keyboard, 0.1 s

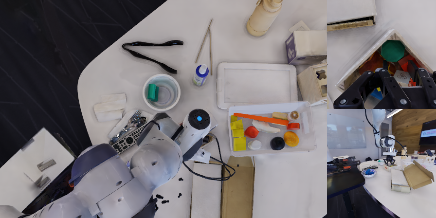R 101 1383 138, -3 99 -10, -98 0 21, 41. Camera 1428, 0 98 19, 100 0 0

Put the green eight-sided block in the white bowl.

> x1
